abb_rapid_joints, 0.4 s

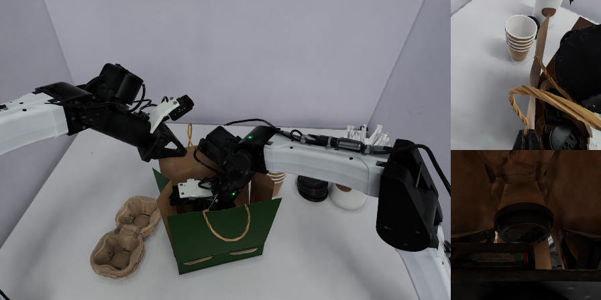R joints 55 127 111 -54 -26 -44, 228 60 126, -19 50 -85, -96 -25 7, 84. L joints -31 91 82 -39 29 18, 322 108 259, 25 -72 -65, -89 -43 13, 4. Camera -149 14 676, 75 -1 -66, 2 -100 3
T_ROB_R: MoveAbsJ [54.8,126.5,110.7,-54.2,-26.0,-43.6], vmax, fine, tool0;
T_ROB_R: g_MoveTo 84.4;
T_ROB_L: MoveAbsJ [-31.0,91.0,82.5,-39.1,29.1,17.7], vmax, fine, tool0;
T_ROB_L: g_MoveTo 3.8;

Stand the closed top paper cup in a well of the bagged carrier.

T_ROB_R: MoveAbsJ [55.0,124.9,111.8,-53.6,-26.2,-43.3], vmax, fine, tool0;
T_ROB_R: g_MoveTo 85.4;
T_ROB_L: MoveAbsJ [-32.0,91.0,82.5,-39.0,30.8,18.0], vmax, fine, tool0;
T_ROB_L: g_MoveTo 0.9;
